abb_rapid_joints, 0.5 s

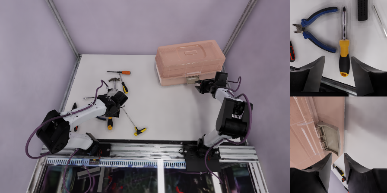R joints -14 90 49 -5 -17 74, 403 -317 113, 73 13 -67, -67 -11 -74, 26. L joints -40 75 43 -48 -30 -36, 203 234 74, 46 31 -83, 8 -95 -31, 57. Camera -205 -8 944, 52 2 -85, 3 -100 -1
T_ROB_R: MoveAbsJ [-13.7,89.7,48.6,-4.8,-17.1,74.0], vmax, fine, tool0;
T_ROB_R: g_MoveTo 26.2;
T_ROB_L: MoveAbsJ [-39.9,74.7,42.5,-47.9,-30.3,-36.1], vmax, fine, tool0;
T_ROB_L: g_MoveTo 57.0;

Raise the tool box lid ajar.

T_ROB_R: MoveAbsJ [-13.6,95.6,39.0,33.4,-22.6,80.8], vmax, fine, tool0;
T_ROB_R: g_MoveTo 25.5;
T_ROB_L: g_MoveTo 57.5;
